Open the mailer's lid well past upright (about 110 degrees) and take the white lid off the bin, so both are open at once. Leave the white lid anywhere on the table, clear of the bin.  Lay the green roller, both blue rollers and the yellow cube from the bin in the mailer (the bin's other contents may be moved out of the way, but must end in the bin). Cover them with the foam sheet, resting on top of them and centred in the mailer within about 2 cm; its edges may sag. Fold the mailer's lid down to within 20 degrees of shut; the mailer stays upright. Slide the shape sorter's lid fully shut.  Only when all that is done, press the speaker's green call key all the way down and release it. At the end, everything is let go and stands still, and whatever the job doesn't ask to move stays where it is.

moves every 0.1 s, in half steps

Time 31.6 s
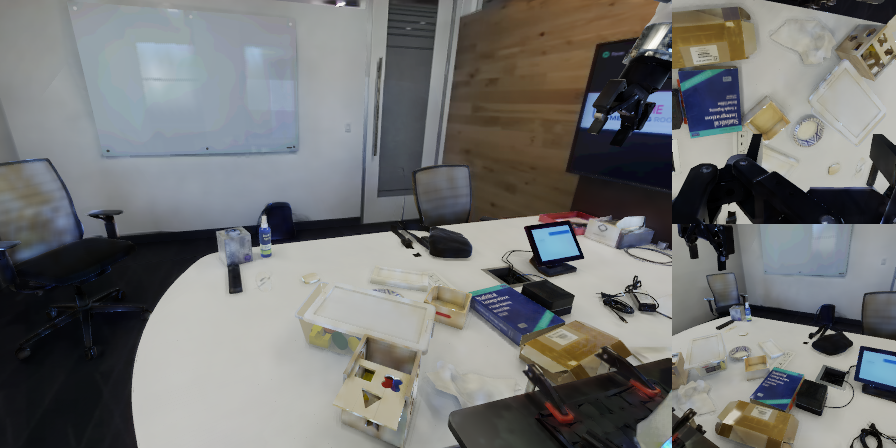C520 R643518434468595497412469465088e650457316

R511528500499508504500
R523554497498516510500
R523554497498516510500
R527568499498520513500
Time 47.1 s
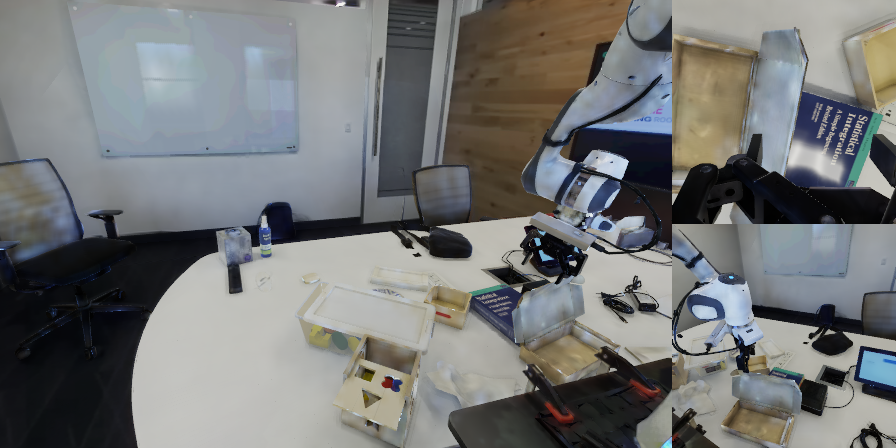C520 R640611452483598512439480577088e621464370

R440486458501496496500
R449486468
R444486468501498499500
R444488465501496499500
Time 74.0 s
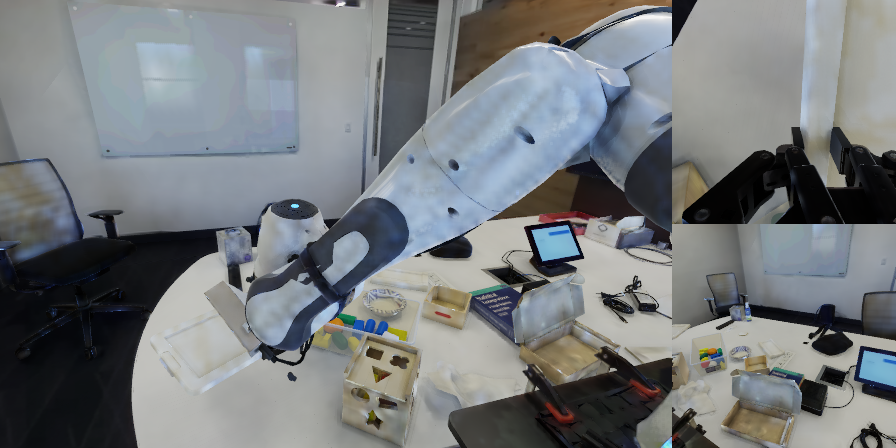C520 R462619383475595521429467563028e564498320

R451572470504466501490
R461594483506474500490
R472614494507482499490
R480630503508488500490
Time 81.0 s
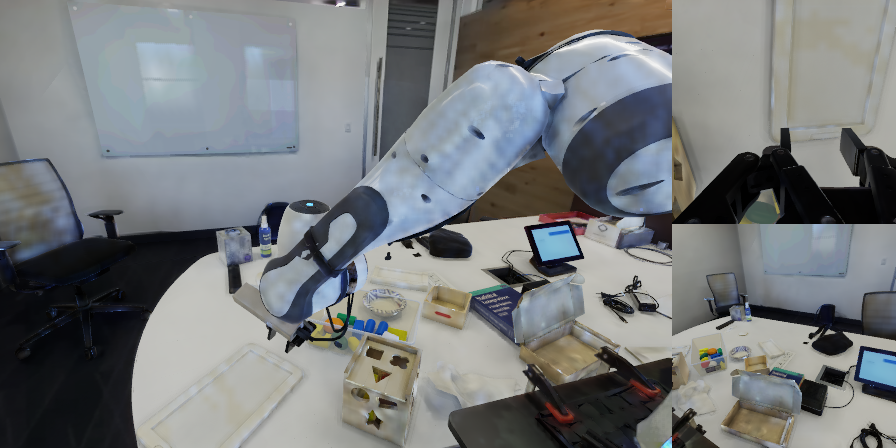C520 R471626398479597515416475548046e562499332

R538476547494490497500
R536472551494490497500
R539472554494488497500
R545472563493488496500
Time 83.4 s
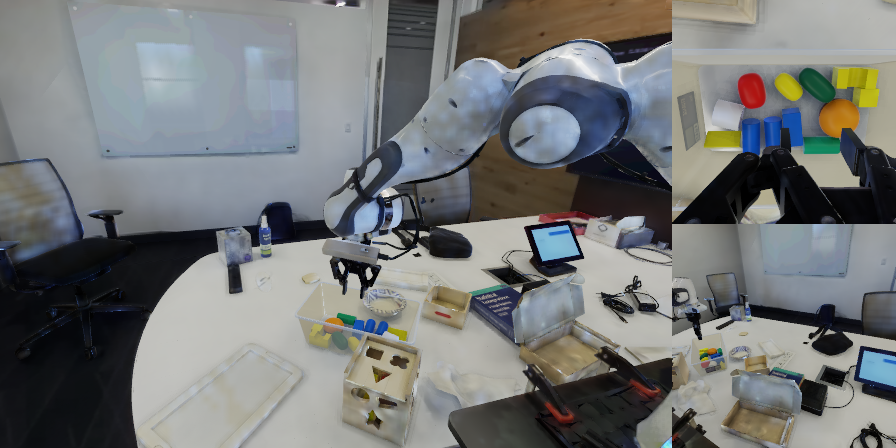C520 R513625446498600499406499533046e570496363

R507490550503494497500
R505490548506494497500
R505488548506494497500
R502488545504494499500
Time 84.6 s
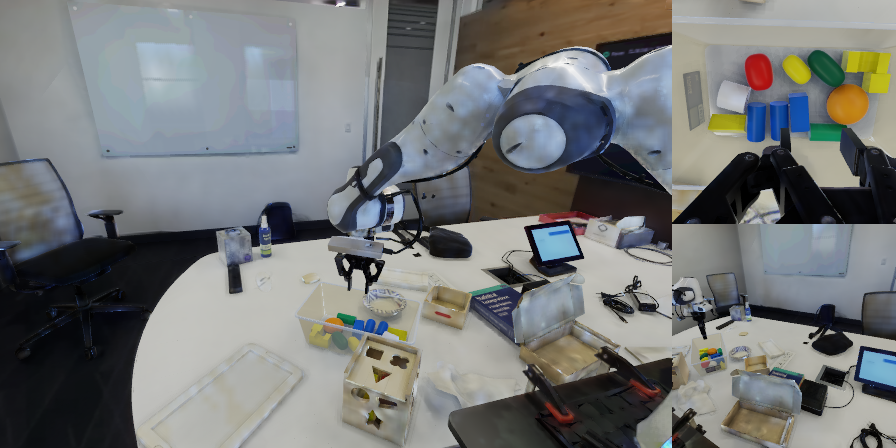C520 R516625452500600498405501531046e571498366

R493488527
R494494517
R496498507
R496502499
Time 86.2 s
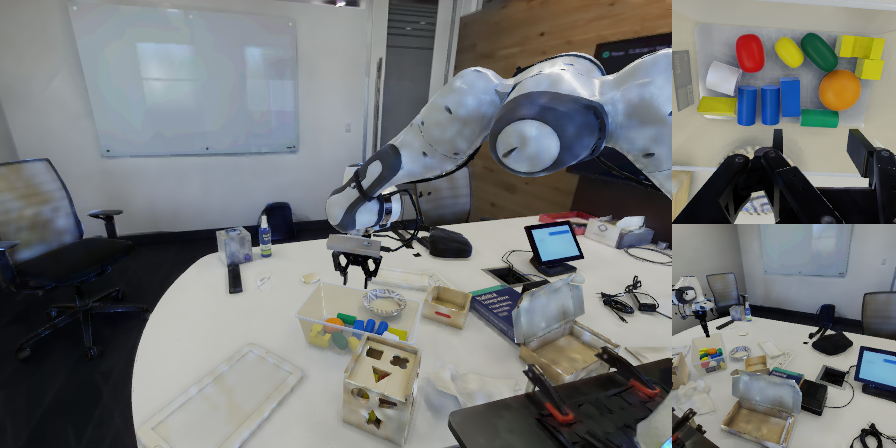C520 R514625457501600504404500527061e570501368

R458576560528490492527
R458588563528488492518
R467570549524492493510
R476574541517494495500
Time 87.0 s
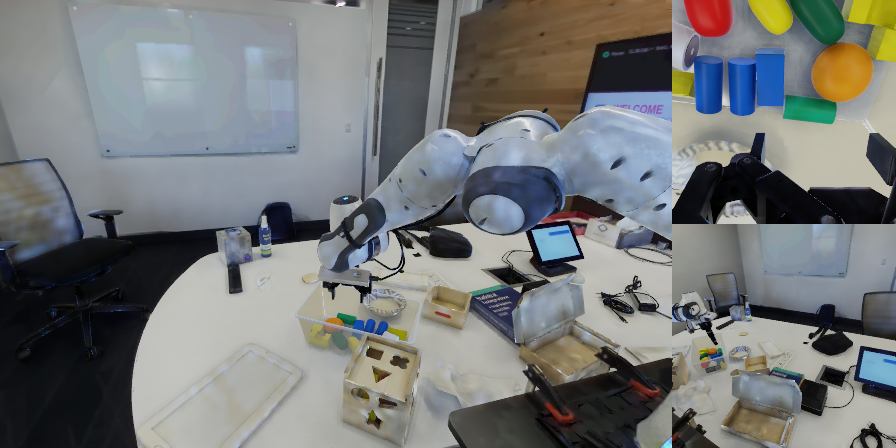C520 R510645467505598517402501521084e565521371

R488542523
R486536517
R486532514
R487530513
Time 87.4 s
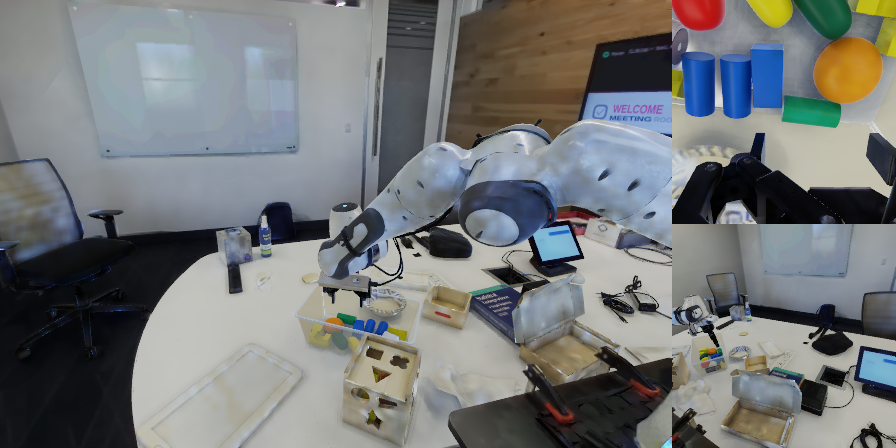C520 R510650469505598517402502521084e565526373

R489528511
R490528510
R490528510
R490528510
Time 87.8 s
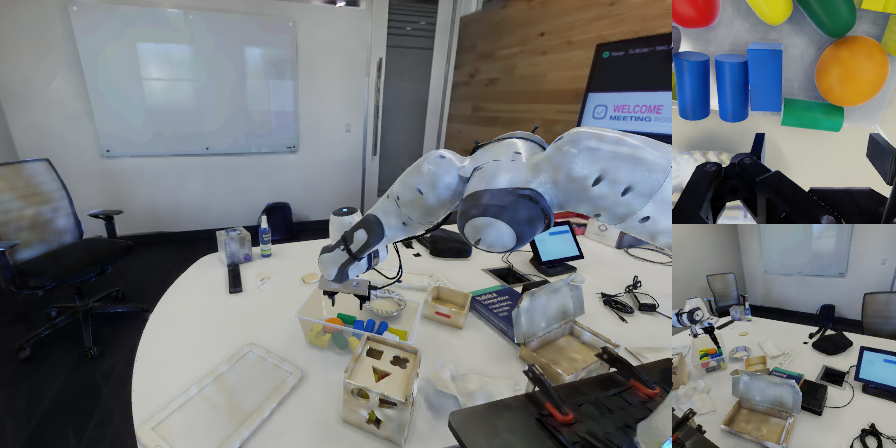C520 R510653469505598517402502521084e565529374

R490522507
R490516507
R489510506
R490506504
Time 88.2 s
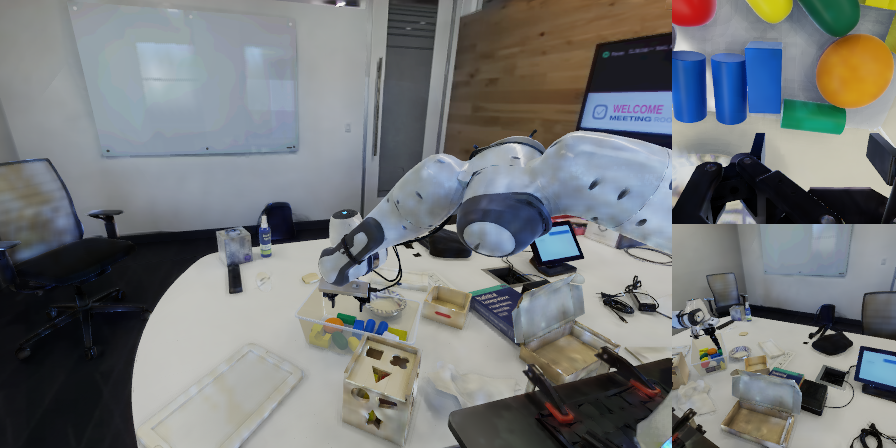C520 R510655470505598518402501521084e565531375

R490506504
R491506503
R493506501
R496506501
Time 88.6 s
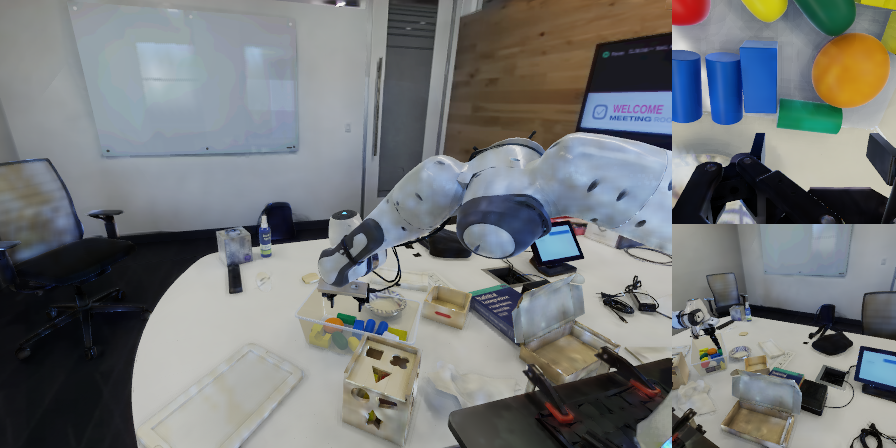C520 R509655470505598519402501521084e565531375

R497504500
hold
hold
hold
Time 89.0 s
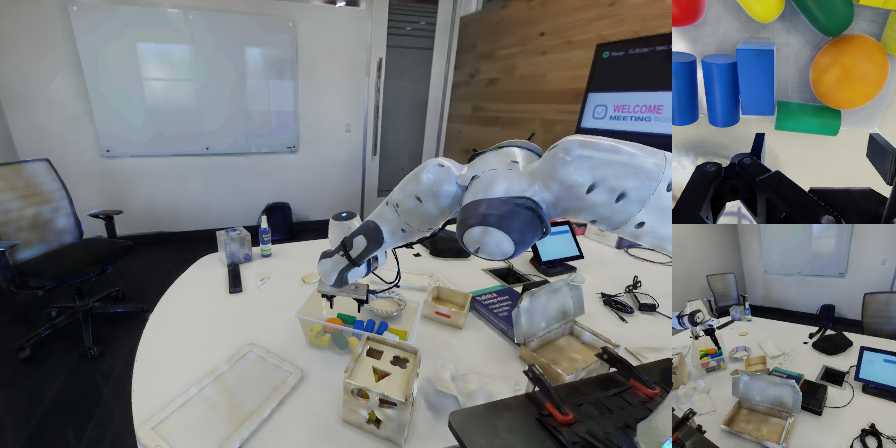C520 R508656470504598519402500521084e565532375

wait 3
R501504501
R503510503
R503514503
R503518506
R503520509
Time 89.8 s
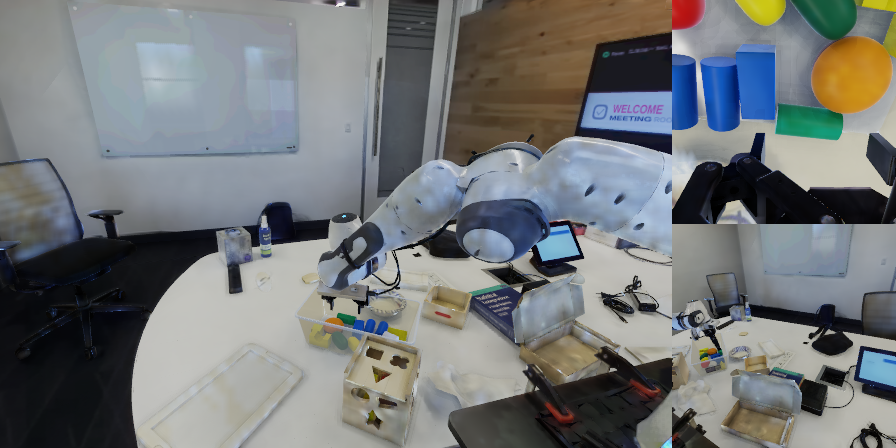C520 R509657470504598518402500521084e565533375

R501518510501498501500
R501518510
R501520510
R500516506
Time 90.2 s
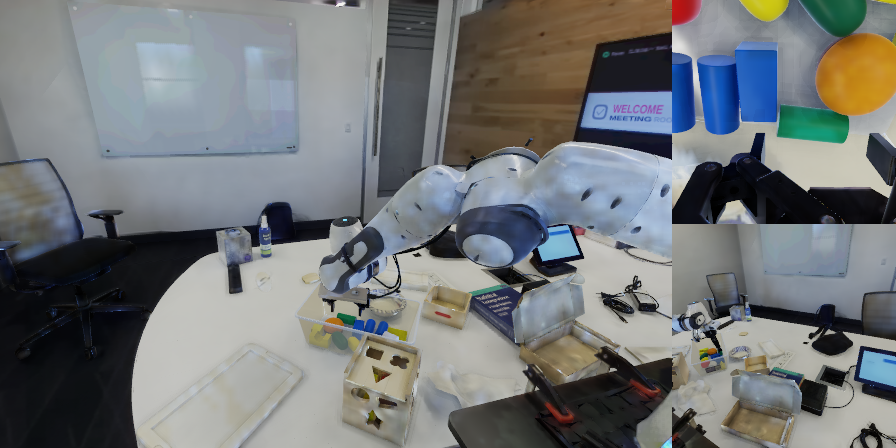C520 R509660471504598519402500521084e565535375

R500518506
R499518504
R499514504
R499516504
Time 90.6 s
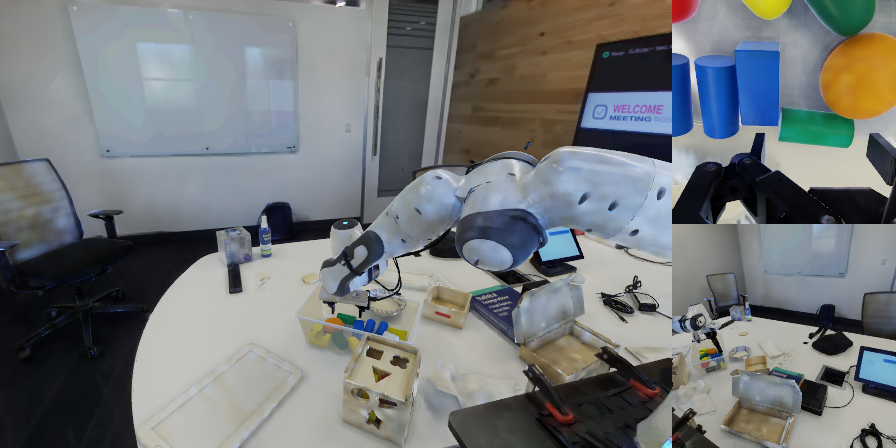C520 R510662471504598519402500521084e566537376

R499518504
R497516503
R497512503
R496508501
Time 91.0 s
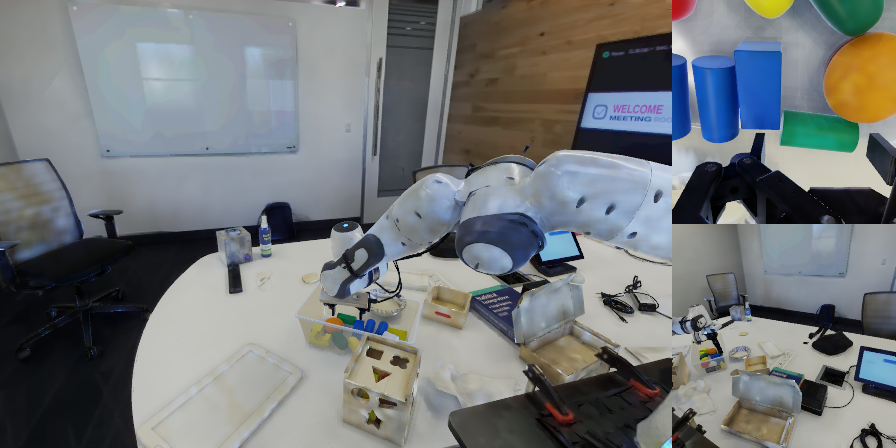C520 R510663471505598520402500520084e566538376

R496504501
R496504501
R496504501
hold
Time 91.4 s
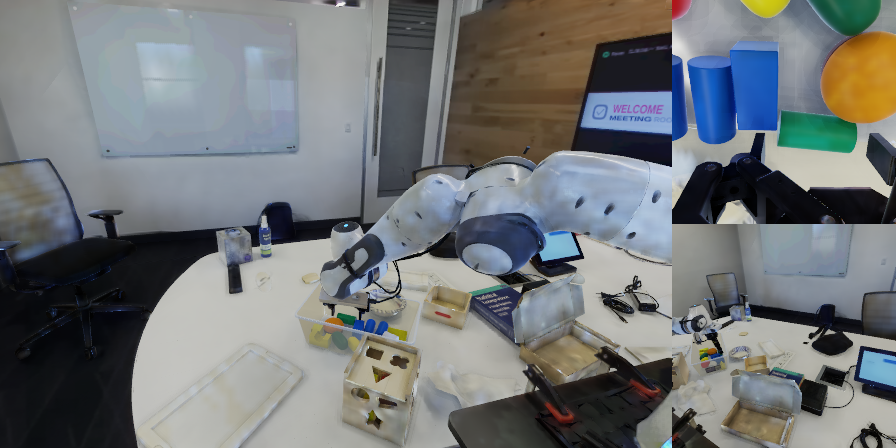C520 R510664472504598519402500521084e566539377

hold
hold
hold
hold
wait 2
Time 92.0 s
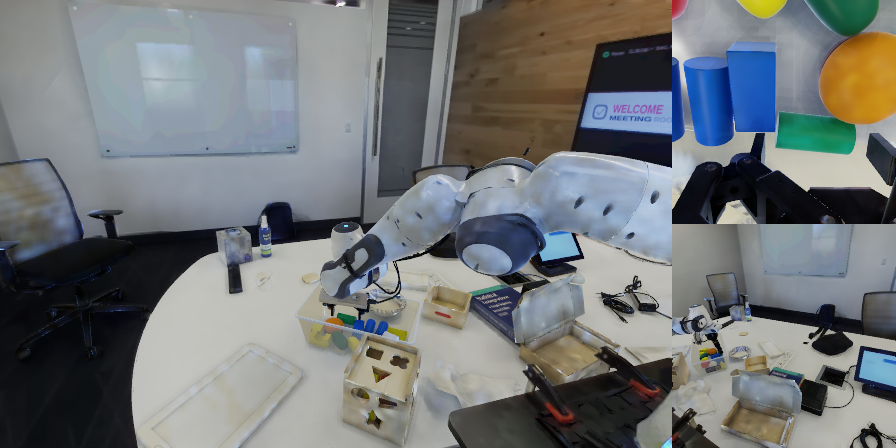C520 R509664472503598519402499521084e566539377

R503498500500498497460
R503498500500498497460
R503498500500498497460
R503498500500500497460
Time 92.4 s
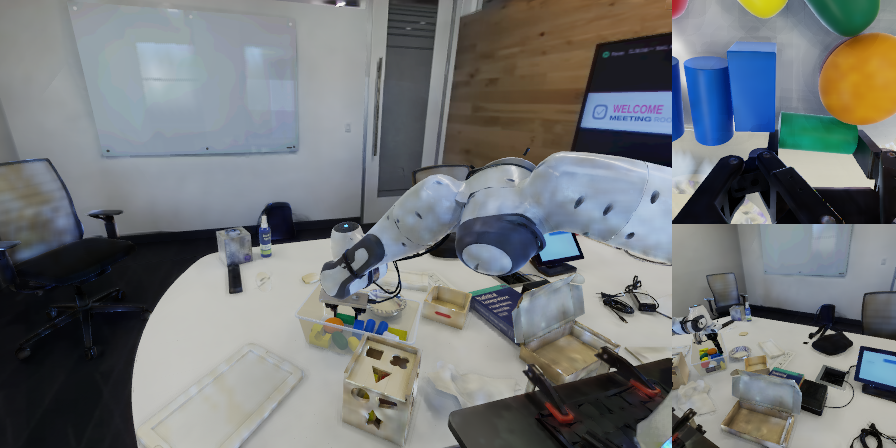C520 R509664472503598519402499520062e566539377

R503498500500500497460
R504500499500500497460
R504500499500500497460
R503500500499500499460
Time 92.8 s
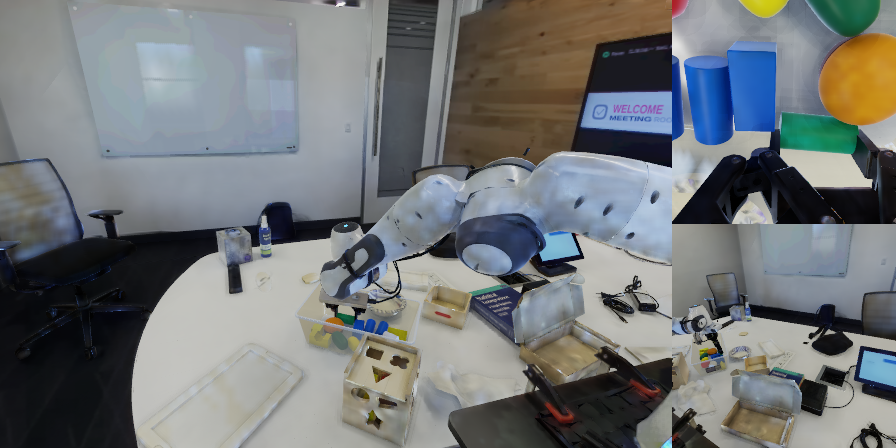C520 R509664472503598519402500520061e567539377

hold
hold
hold
hold
hold
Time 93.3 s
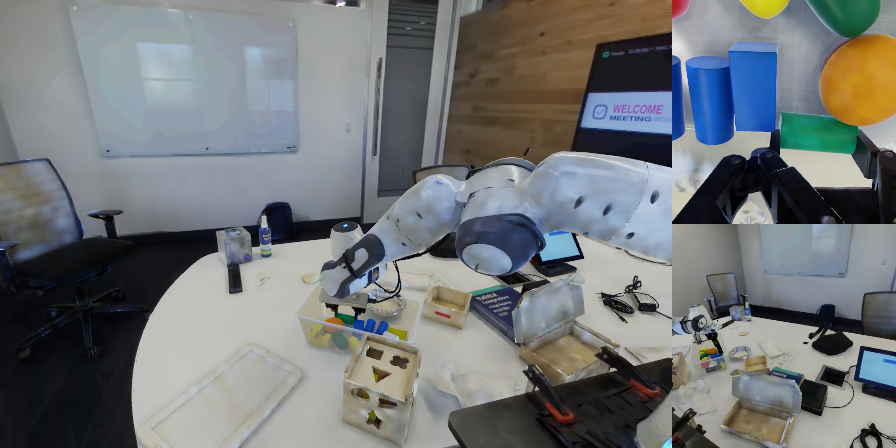C520 R509664472504598519402500520061e567539377

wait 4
R500484497
R499468493
R497446489
R497422483
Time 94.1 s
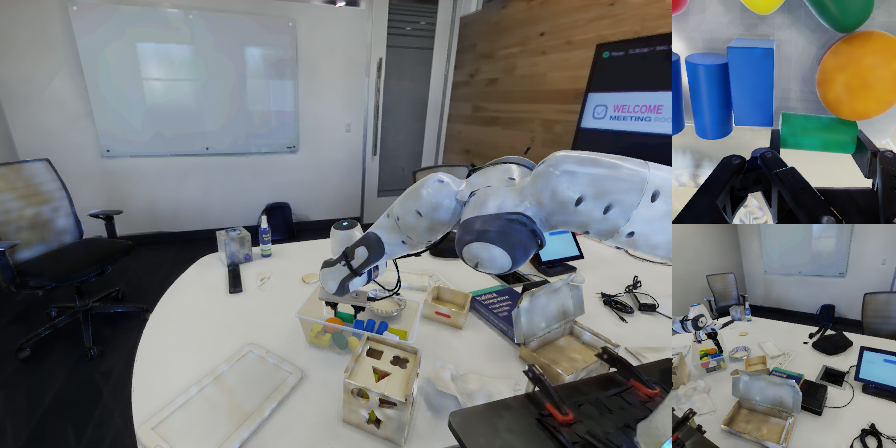C520 R509661472503598519402499520061e566537377

R500384472
R506356458
R530340445497498497490
R556336437497494497490
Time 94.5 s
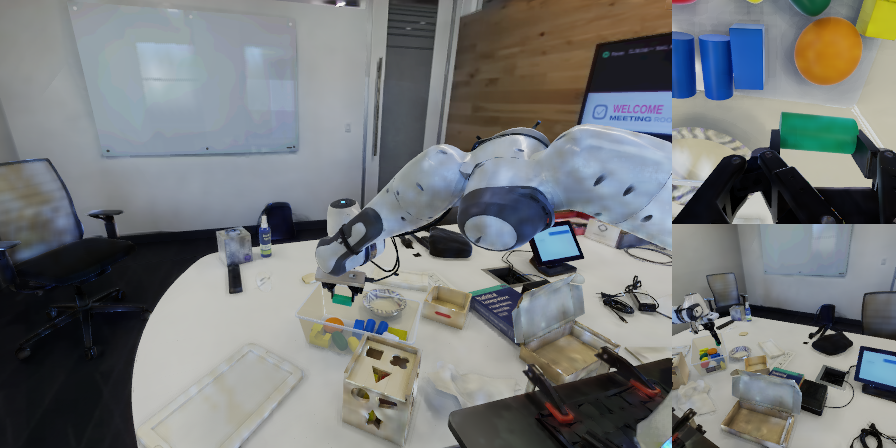C520 R507644473503598522402499519061e565525373

R559382440496494499490
R578416440496492499490
R592444446496490499490
R605452453501488499490
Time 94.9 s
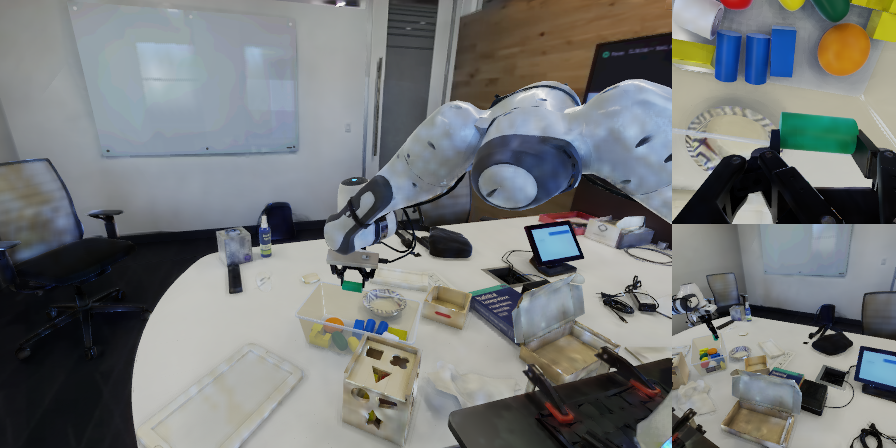C520 R515631469504598520401500516061e567509368

R587460460503490500490
R587456460503488503490
R587452457503486503490
R594448459503486503490
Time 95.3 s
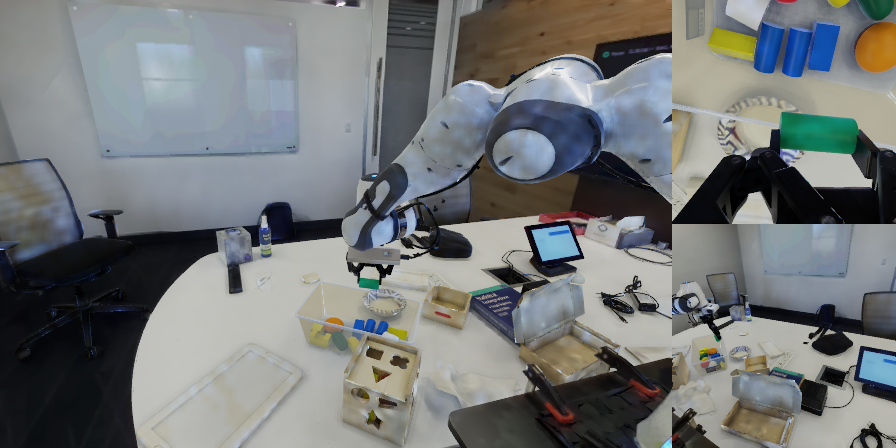C520 R527628468503598521401501511061e570500367

R580452458503488503490
R581450460503488503490
R584448460504486504490
R594448461504486504490
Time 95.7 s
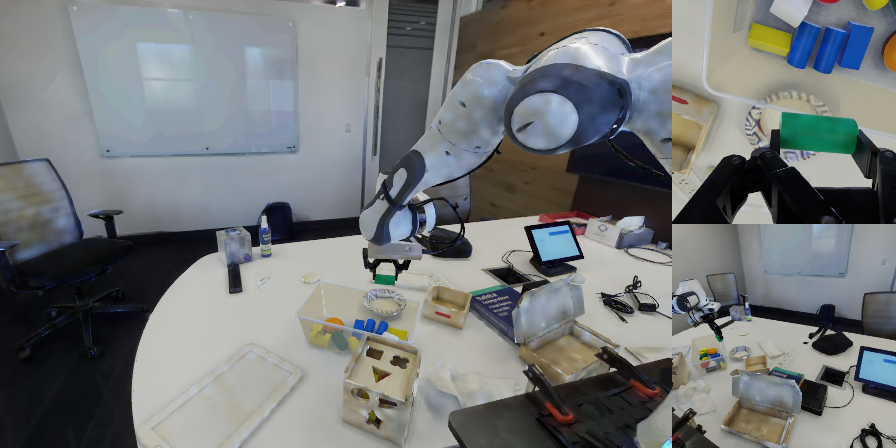C520 R539623466503597522400501506061e575492366

R580454464501488504490
R581452463501486504490
R584450466503486506490
R592446466506484506490
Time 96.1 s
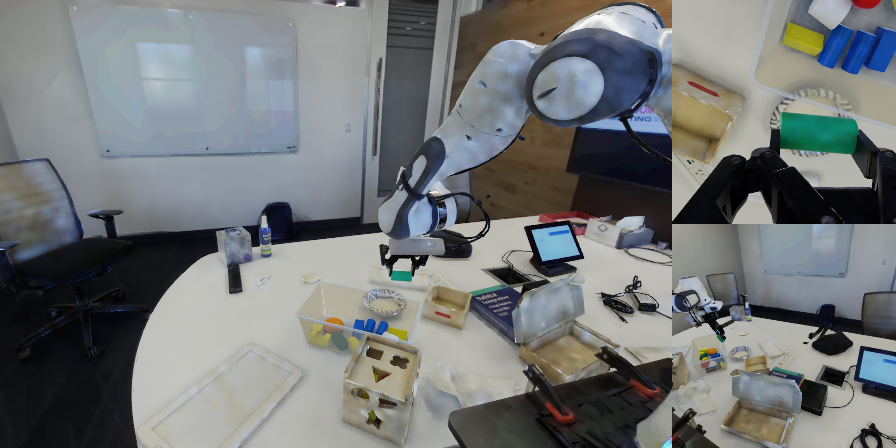C520 R550619465502597523400502501061e581484365

R577452467503488506490
R580454464503486506490
R581452465503486506490
R591452464506484506490
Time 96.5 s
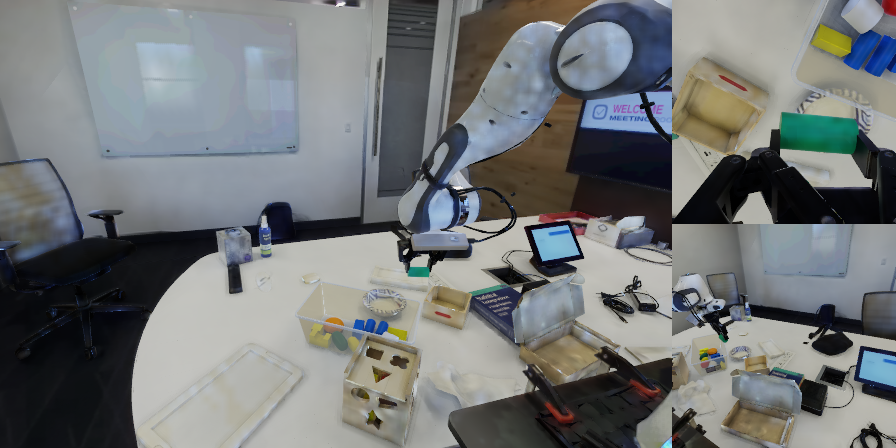C520 R562614464501597523400502495061e588478365

R577458467506486506490
R578458465504486507490
R581460465504486507490
R589458466506484506490
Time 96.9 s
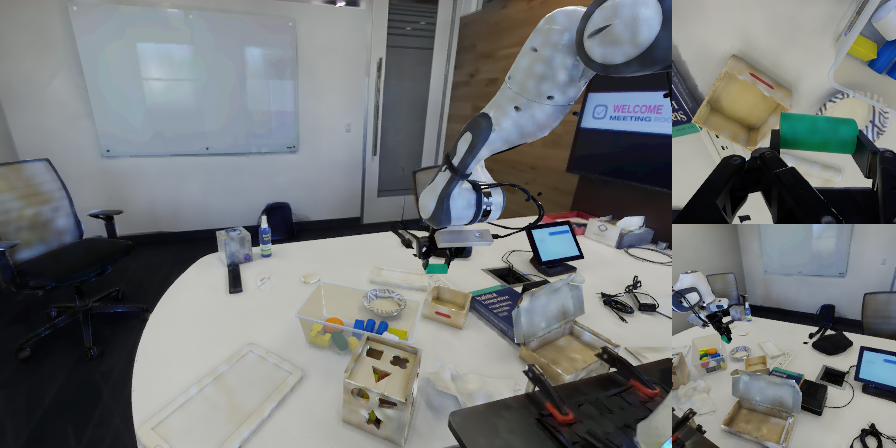C520 R574611463499597524401502490061e596472365

R572464465506486506490
R574464464504486507490
R575466463504484507490
R584466466506484506490
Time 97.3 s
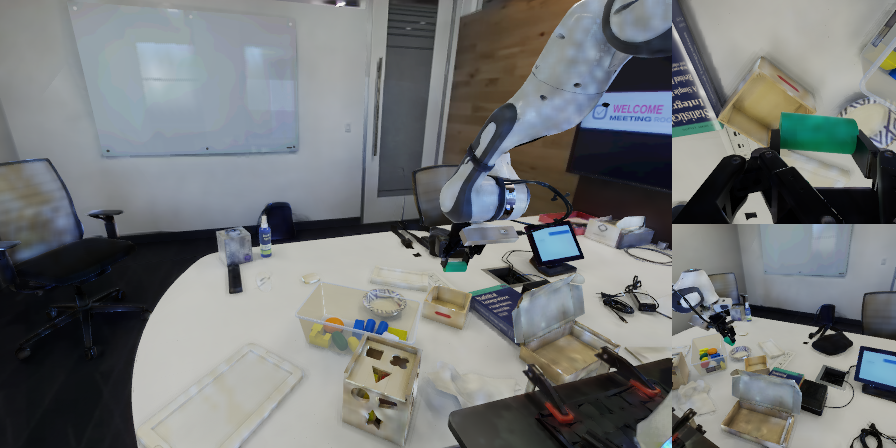C520 R587608461498597524401502484061e604468365

R568468467507486507490
R568470467507486507490
R570472465507484507490
R581474465507484507490
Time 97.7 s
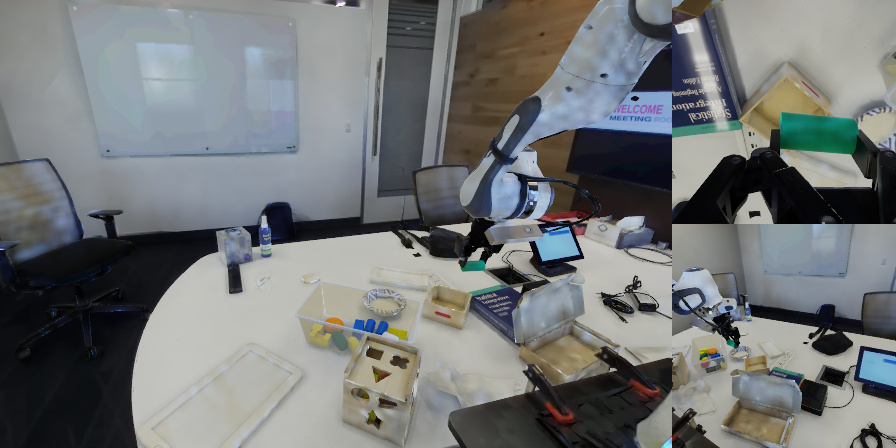C520 R597607460496597524402502478061e612465365

R568474470507488507490
R571476470508488506490
R574476470510488504490
R581480468510486504490
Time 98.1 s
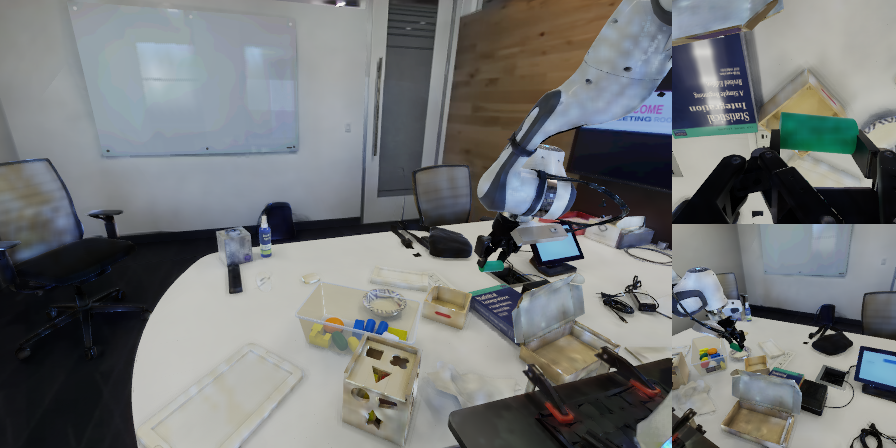C520 R611606458493597524404500472061e620462365

R568482470510488504490
R572480471510488504490
R578480471510488502490
R588482470510486502490
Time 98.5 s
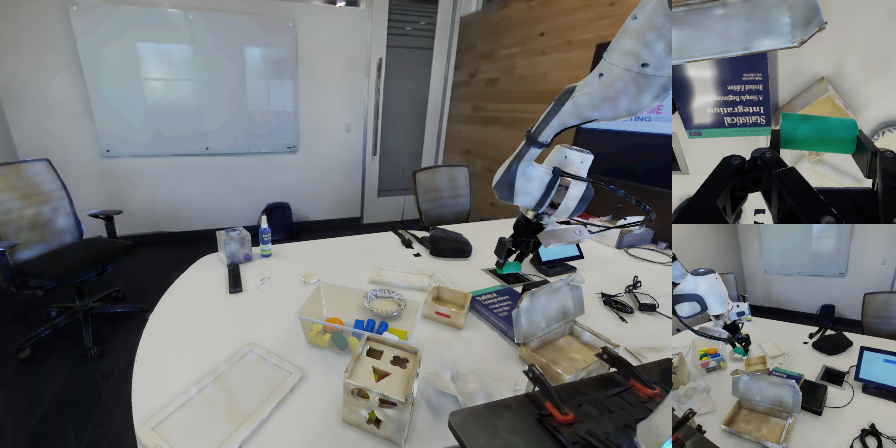C520 R622606457490596526406499466061e625461365

R572482471507490501490
R571484470507488501490
R572484468506488503490
R580484467506486503490
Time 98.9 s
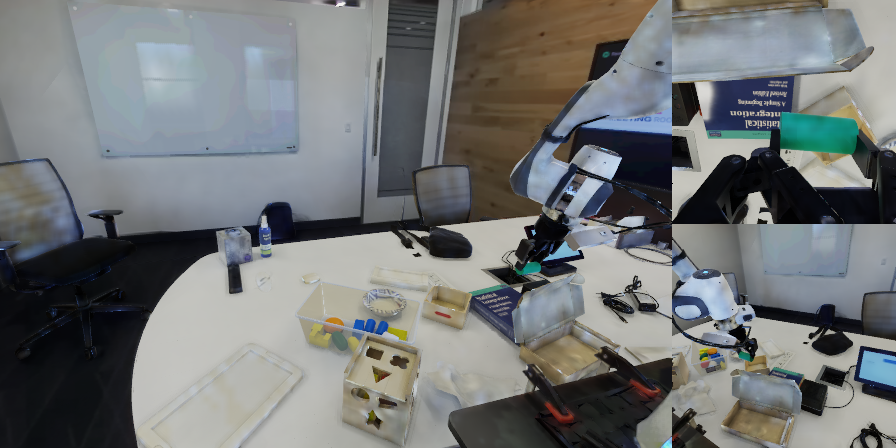C520 R635606455489596527408501461061e629461364

R565484467506490503490
R570484468506490503490
R572484468506488503490
R584486468506486503490
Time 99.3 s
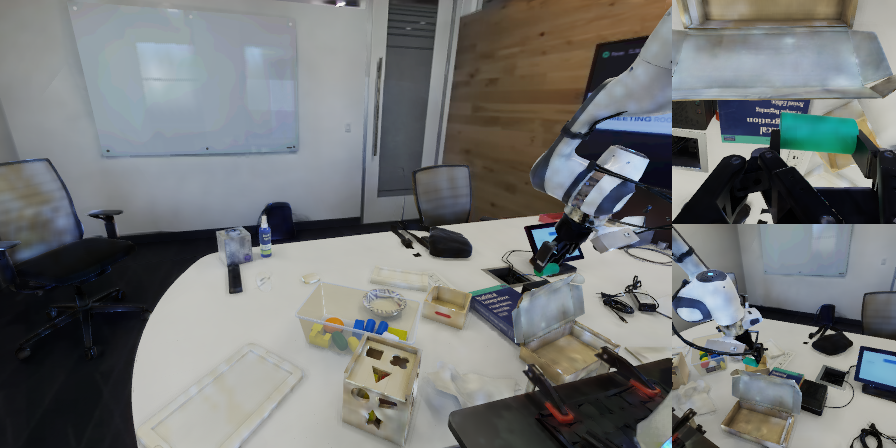C520 R647605453488595527411501455061e633460364

R568486472506490503490
R571490475507490504490
R572494480507490504490
R581500482507488504490
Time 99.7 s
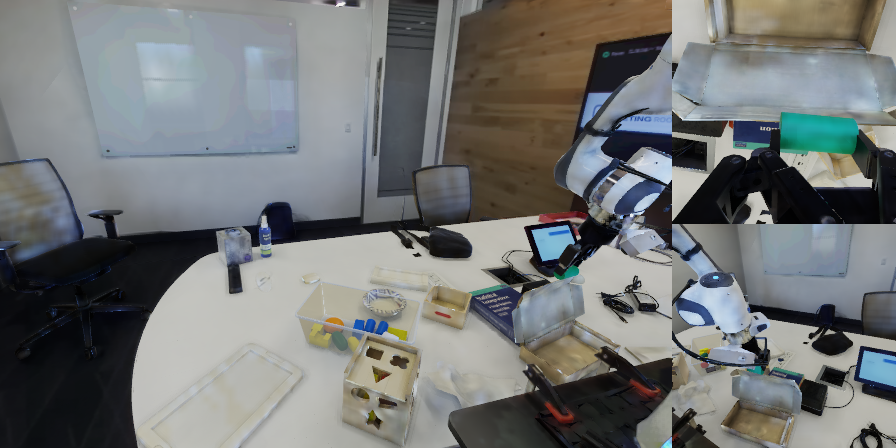C520 R658605451485595528413501450061e637460364

R569502485506490503490
R565522489506492500490
R561544491504492499490
R564564491504492499490
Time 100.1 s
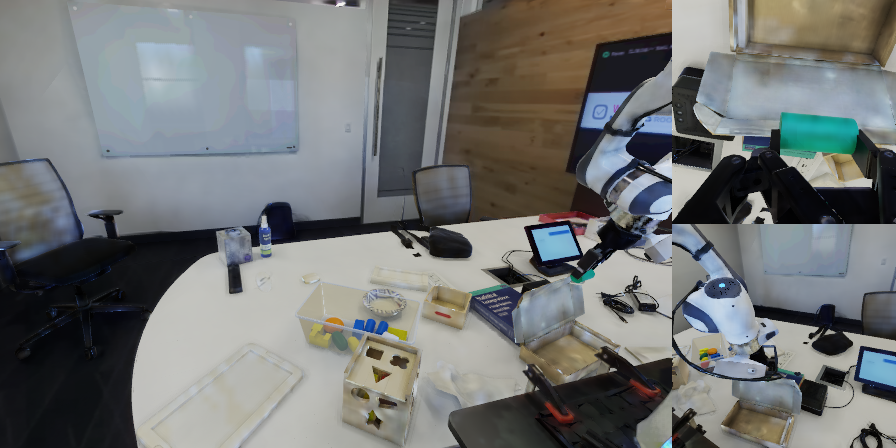C520 R668608449482594529416501446061e639462367

R554558492501494499490e518530558
R542570498e519538568
R527580502
R517592503501498499490
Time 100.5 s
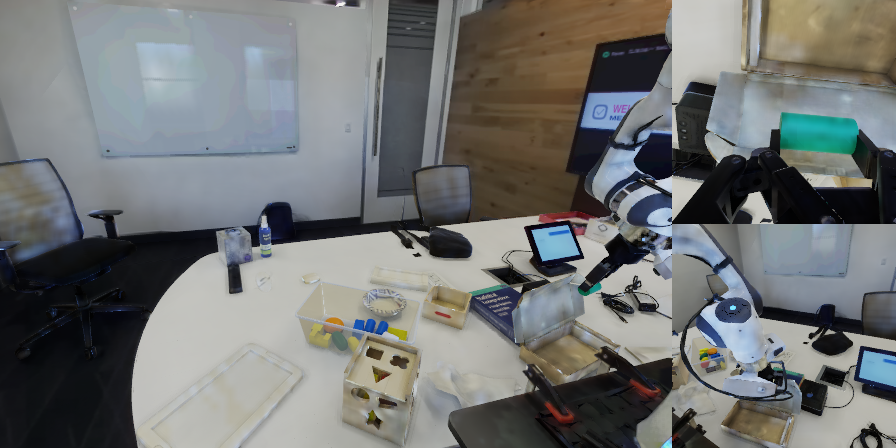C520 R674618449481594529417501444061e642467376

R511578503
R510584502
R507588504
R506594503
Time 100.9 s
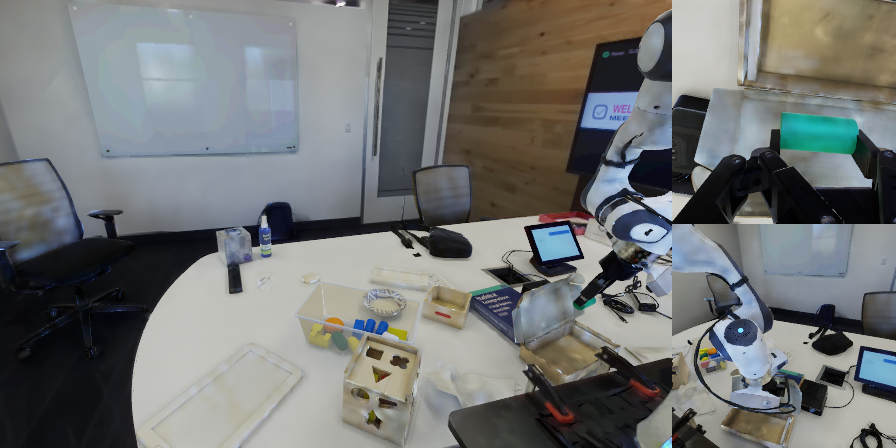C520 R675630450480594529418500443061e643475387

R507580501
R507584499
R506586500
R506580500
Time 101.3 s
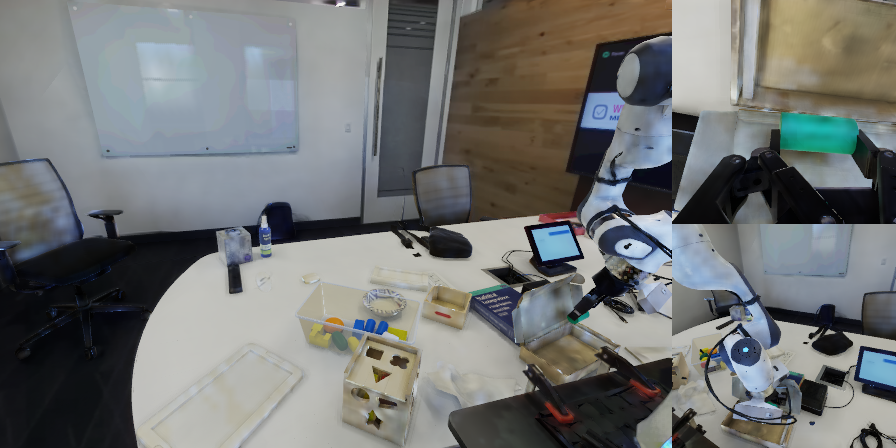C520 R674642451480594529418500443061e644483395

R504582499
R503578497
R504566496
R504556493
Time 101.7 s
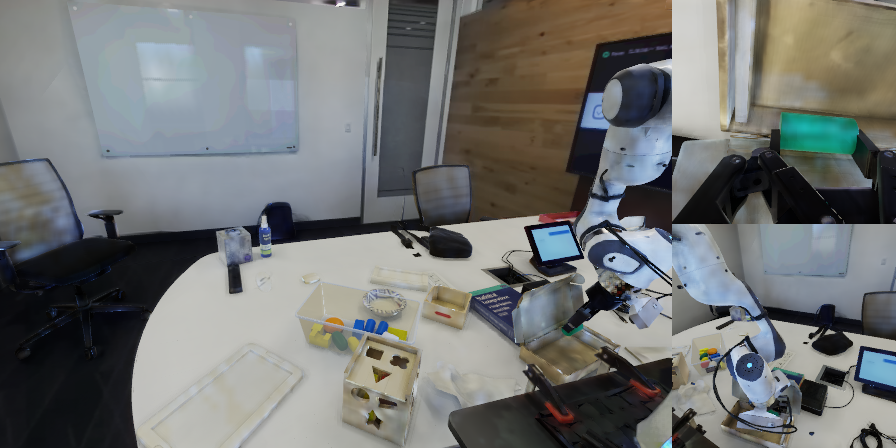C520 R674653451480594529418500443061e645492401

R504546493
R503538492
R504532490
R504520487
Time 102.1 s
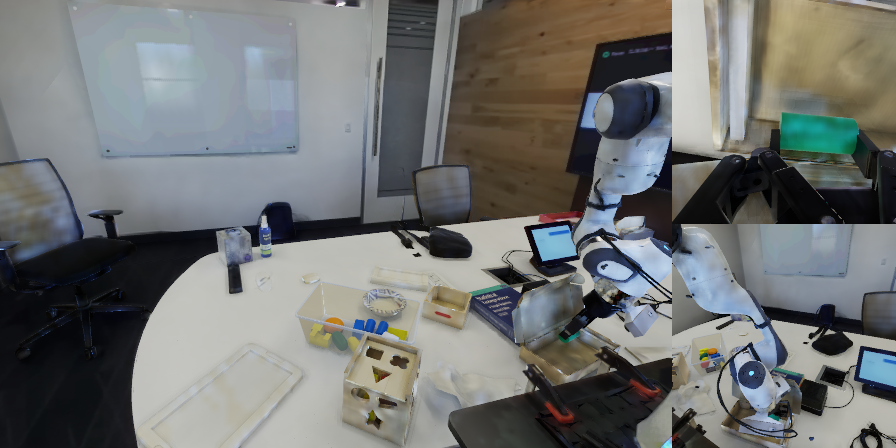C520 R674659452480594529418500442061e645497404

R504516487e493512507
R503516486e493510507
R504516484
R507518482
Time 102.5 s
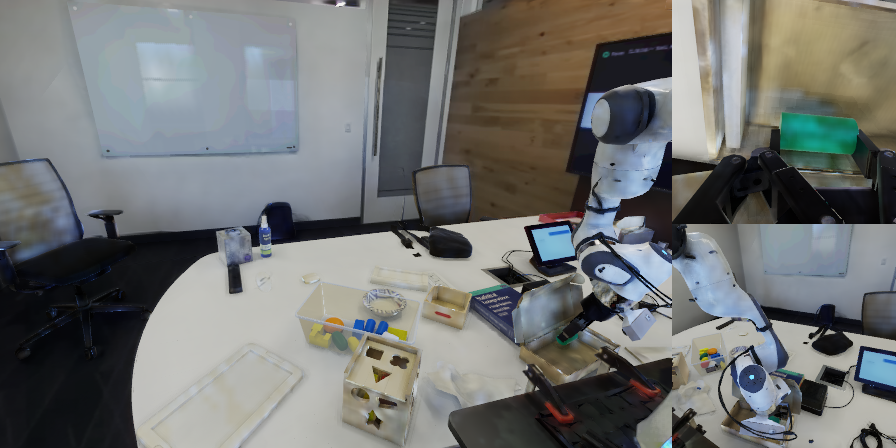C520 R673661452479593529418500443061e646499406

R507518482
R507512482500502494490
R509506483500502494490
R509502483500502494490
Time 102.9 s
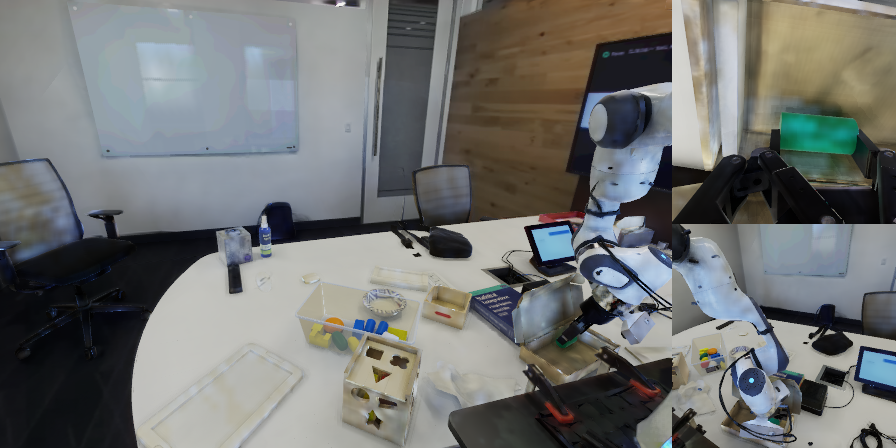C520 R673663452479593530418500443061e646501406

R509498483
R509498483
R507498482
R506498480
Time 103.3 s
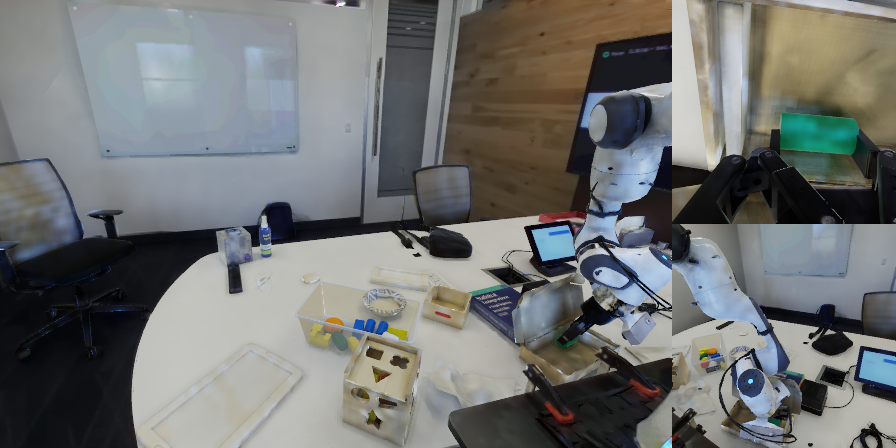C520 R674663452480593531418501443061e646501406

R502498482
R499498484
R499496490
R499496493
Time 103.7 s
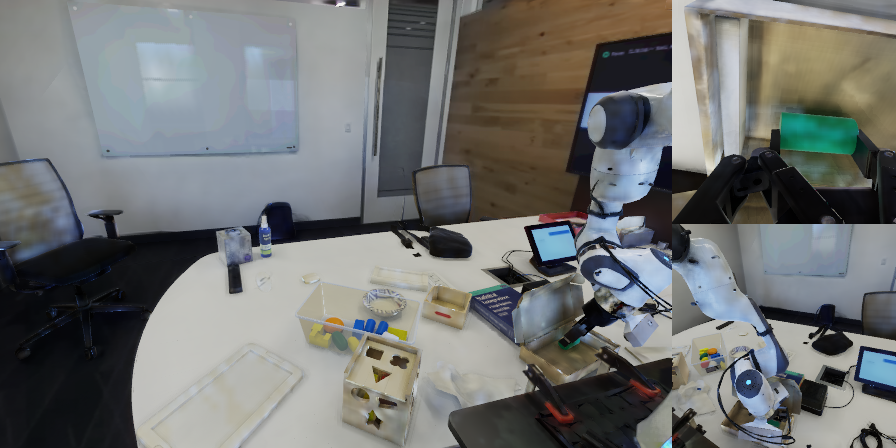C520 R674664451481593530418502443061e645501407

R499496493
R499496496
R499496496
R499496499
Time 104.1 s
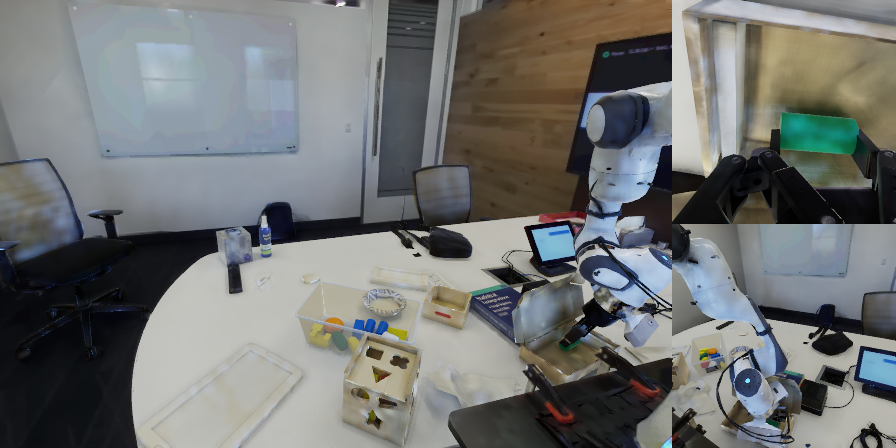C520 R674664450482594529418502443061e645501407

R499496501
R500496503
R500496506
R500496506
R500496506
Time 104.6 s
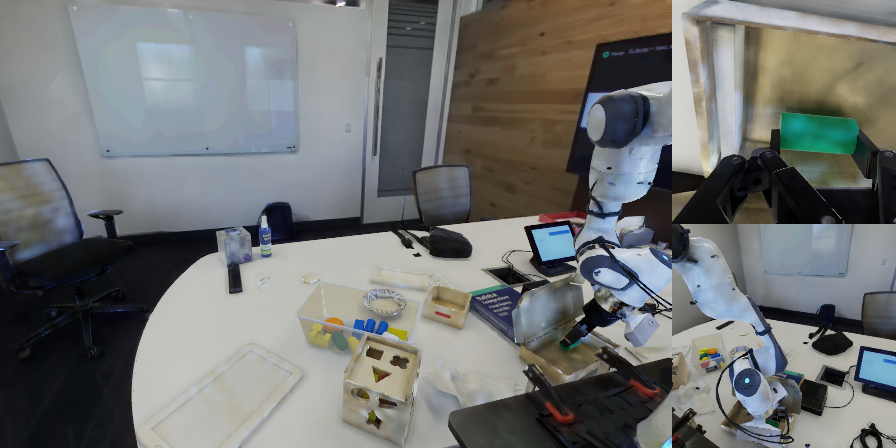C520 R674663450482594529418502443061e645501406

R500498503
hold
hold
hold
R500500500499500501514
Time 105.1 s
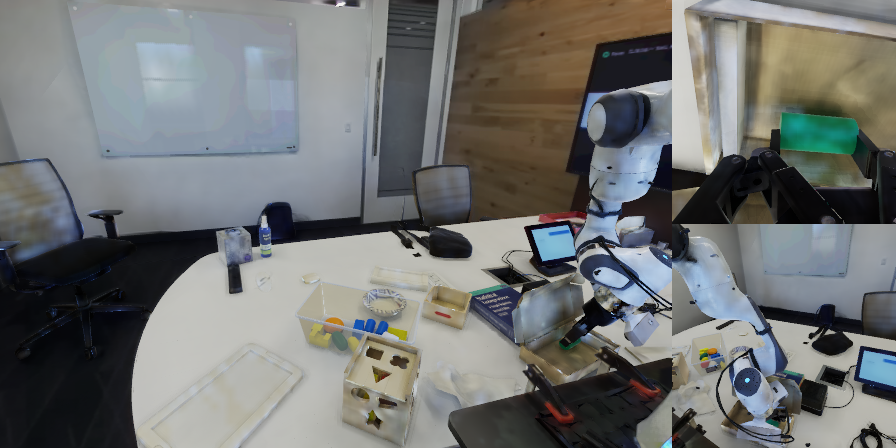C520 R674663450482594530418502443061e645500406

R500500500499500501514
R500500500499500501514
R500500500499500501509
hold
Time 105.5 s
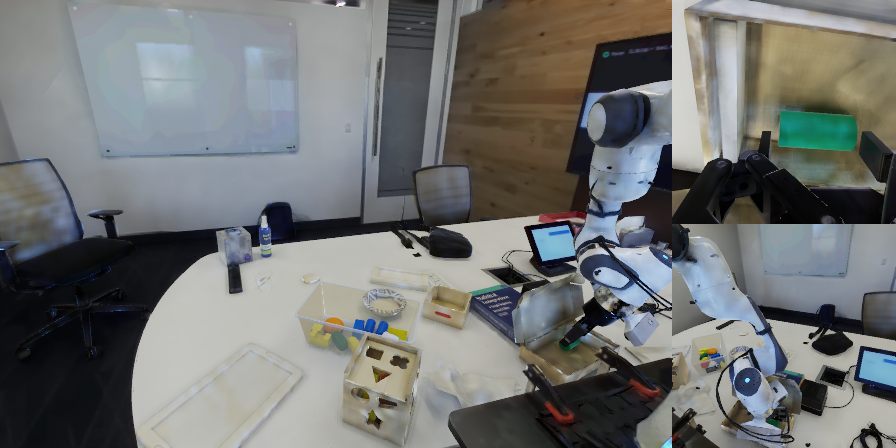C520 R674663450482594529418502443075e645500406

hold
hold
hold
hold
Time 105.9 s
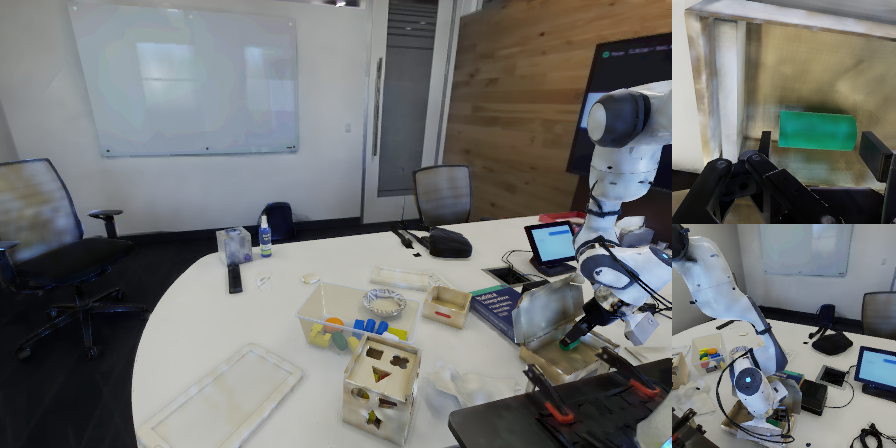C520 R674663450482594529418501443075e645500406

hold
hold
R497476500
R497452497
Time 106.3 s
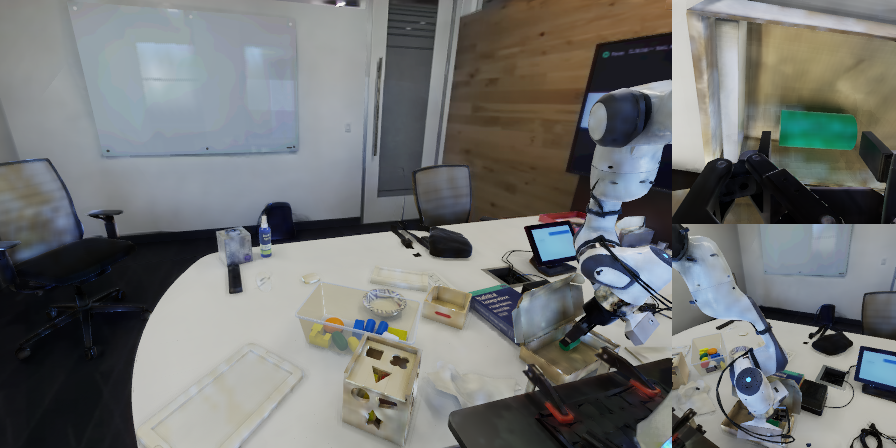C520 R674662450481594529418501443075e645499405

R493420496
R489394491
R477366491500498497500
R465348490
